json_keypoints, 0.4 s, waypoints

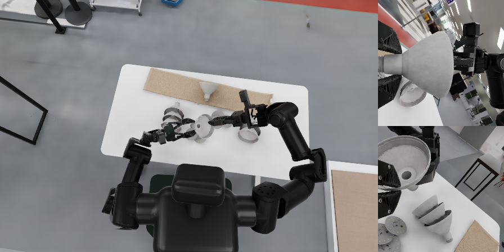R 404 -80 236, 2 87 -48, 60 -40 -69, 5. L 393 -9 210, 29 -95 -8, -86 -22 -47, 34. Camera 13 33 1354, 31 -1 -95, 2 -100 1
{"right": {"points": [401.4, -185.0, 293.7, 396.3, -75.1, 244.3, 411.4, -85.1, 226.8]}, "left": {"points": [358.1, 105.0, 219.7, 369.4, -15.4, 197.0, 415.9, -3.6, 222.4]}}

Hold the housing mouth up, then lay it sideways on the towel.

{"right": {"points": [399.3, -184.6, 295.0, 388.1, -70.0, 253.0, 418.1, -90.4, 218.9]}, "left": {"points": [358.1, 104.9, 219.6, 384.1, -11.7, 204.4, 401.2, -7.4, 213.8]}}
